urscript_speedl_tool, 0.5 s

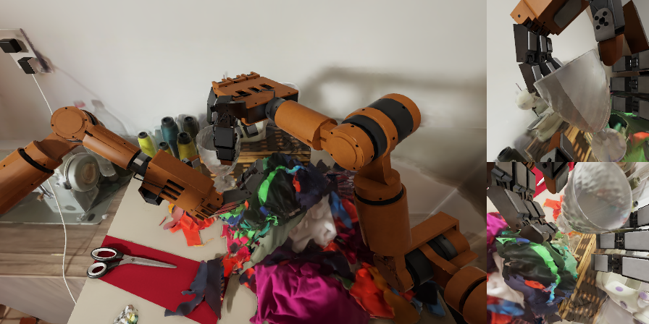R -34 363 418, -5 96 -29, -35 -29 -89, 62, tips -127 -38 144, -194 -139 119, -143 -148 126, -106 -164 117. L -89 423 430, 16 0 99, 95 -26 -16, 95, tips -131 47 139, -188 155 121, -163 184 120, -134 208 109. Base. Camera 679, 0 70 71, 100 1 0

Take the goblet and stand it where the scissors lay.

speedl(in_tool([-0.001, 0.001, 0.000, 0.00, 0.00, 0.00]), a=5) # right
rq_move(121) # right
set_thumb([0.000, 0.000, 0.000]) # right
set_index([0.000, 0.000, 0.000]) # right
set_middle([0.000, 0.000, 0.000]) # right
set_ring([0.000, 0.000, 0.000]) # right
speedl(in_tool([0.004, 0.014, 0.009, -0.01, 0.01, 0.00]), a=5) # left
rq_move(103) # left
set_thumb([-0.001, 0.012, -0.008]) # left
set_index([0.043, -0.037, 0.012]) # left
set_middle([0.044, -0.040, 0.014]) # left
set_ring([0.040, -0.040, 0.013]) # left
set_base([0.000, 0.000, 0.000])
